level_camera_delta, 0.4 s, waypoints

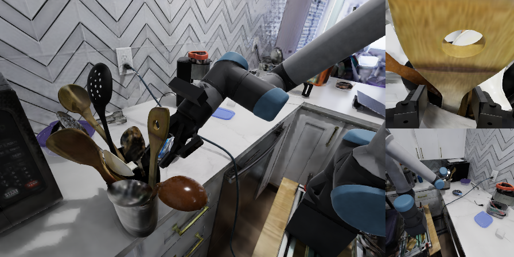R -61 280 329, -59 60 -54, -70 -4 71, 43. Camera 463, 3 53 85, 100 -6 0

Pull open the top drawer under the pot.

R549476544497512496501
